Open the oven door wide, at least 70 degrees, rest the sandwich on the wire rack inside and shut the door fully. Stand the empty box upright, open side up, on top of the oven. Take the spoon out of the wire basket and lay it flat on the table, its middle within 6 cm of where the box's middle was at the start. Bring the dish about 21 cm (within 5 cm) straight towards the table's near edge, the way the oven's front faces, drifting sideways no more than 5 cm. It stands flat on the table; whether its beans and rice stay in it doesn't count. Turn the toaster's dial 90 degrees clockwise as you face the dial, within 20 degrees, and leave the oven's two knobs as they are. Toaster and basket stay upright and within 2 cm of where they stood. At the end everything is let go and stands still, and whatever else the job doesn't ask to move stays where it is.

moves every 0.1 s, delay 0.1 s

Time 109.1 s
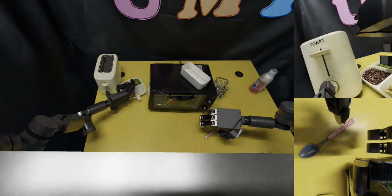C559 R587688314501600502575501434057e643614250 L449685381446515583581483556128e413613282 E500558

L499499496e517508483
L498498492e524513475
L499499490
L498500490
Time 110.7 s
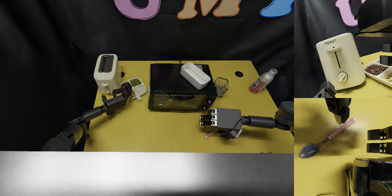C559 R587688314501600502575501434057e643614250 L444685372445515582581483557128e423620266 E500558

L498499497
L498499497
L499500497
L498497495
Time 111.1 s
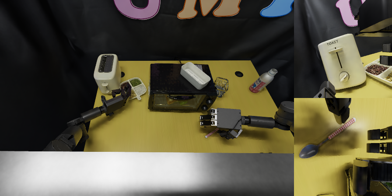C559 R587688314501600502575501434057e643614250 L444684371445515582581483557128e425621265 E500558

L496494493
L497496494
L499499498
hold
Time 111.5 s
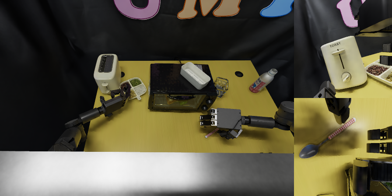C559 R587688314501600502575501434057e643614250 L443682369445515582581482556128e427621262 E500558

hold
L504501499492497498500
L508502499485495495500
L511500499485495494500
L510499499485495495500
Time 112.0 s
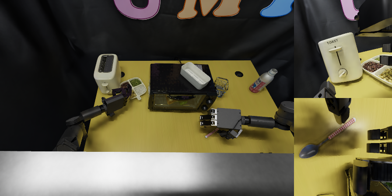C559 R587688314501600502575501434057e643614250 L446683368443530576577487562128e431619261 E500558

L510500500484495495500
L510500500484495495500
L509499500485495495500
L509499500485495495500
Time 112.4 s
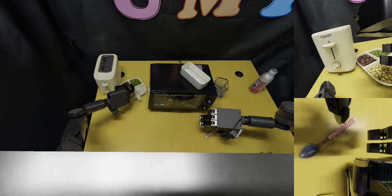C559 R587688314501600502575501434057e643614250 L450683368441553561571497570128e437614263 E500558

L510501500485495495500
L510503500485495495500e499493510
L507507501488496497500e495497509
L504510501492497499500
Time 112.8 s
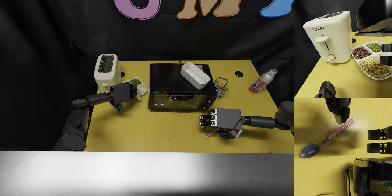C559 R587688314501600502575501434057e643614250 L455684368443570542565508575128e439610268 E500558

L503511500494498498500
L503511500496498498500
L502512500496498499500
L502512499495498499500
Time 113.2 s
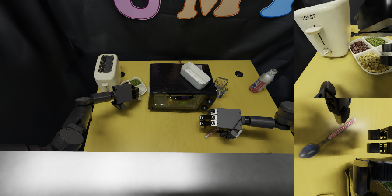C559 R587688314501600502575501434057e643614250 L457690367443575534563513576128e437610271 E500558

L500506500497499499500
hold
L499501493
L499501487
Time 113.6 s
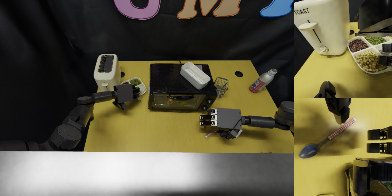C559 R587688314501600502575501434057e643614250 L458691368444576532563514576127e436609273 E500558

L499502488
L500502487
L500502485
L501502488e502507486
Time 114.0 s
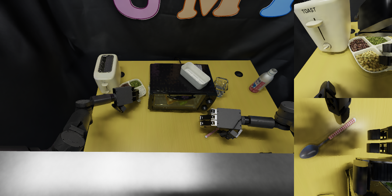C559 R587688314501600502575501434057e643614250 L458691363444576532563514577127e439610268 E500558

L500502488e501507485
L499502485
L500502487
L500502487
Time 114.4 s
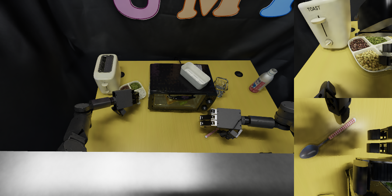C559 R587688314501600502575501434057e643614250 L458691358444576532563514577127e440612263 E500558

L500502485
L500502487e500506486
L500502487e498508485
L499502486
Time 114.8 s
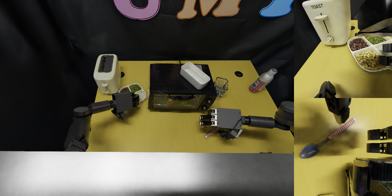C559 R587688314501600502575501434057e643614250 L458691354444576532563514577127e442614258 E500558

L500502488
L500502487
L499501485e499506483
L500502487e495508484
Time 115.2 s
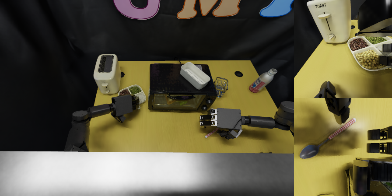C559 R587688314501600502575501434057e643614250 L458691349444576532563514577127e443615253 E500558

L499502488
L499502486
L500502488
L499502487
